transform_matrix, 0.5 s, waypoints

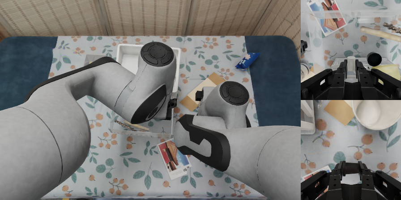R 442 -191 65, 2 6 -100, -10 -99 -6, 29. L 486 -32 155, 0 0 -100, 11 99 0, 15. Camera 223 -18 858, 39 1 -92, -1 -100 -1
right matrix: 0.995 -0.097 0.023 0.442 -0.098 -0.993 0.060 -0.191 0.017 -0.062 -0.998 0.065; gripper: 0.029
left matrix: -0.994 0.108 0.002 0.486 0.108 0.994 -0.001 -0.032 -0.002 -0.001 -1.000 0.155; gripper: 0.015

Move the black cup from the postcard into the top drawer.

right matrix: 0.994 -0.108 0.006 0.433 -0.108 -0.993 0.049 -0.192 0.000 -0.049 -0.999 0.081; gripper: 0.000
left matrix: -0.994 0.105 0.000 0.490 0.105 0.994 -0.003 -0.033 0.000 -0.003 -1.000 0.156; gripper: 0.027
